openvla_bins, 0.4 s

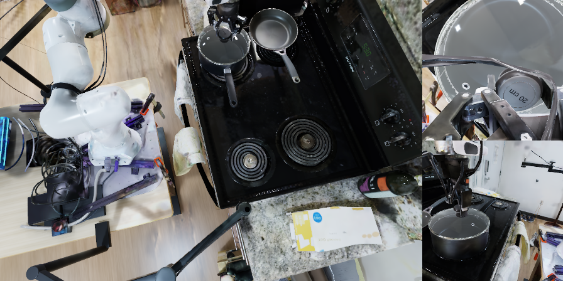R 52 -405 915, -3 36 93, 94 33 -9, 54. Camera 961, 0 -29 -96

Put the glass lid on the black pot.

128 128 128 128 129 127 232
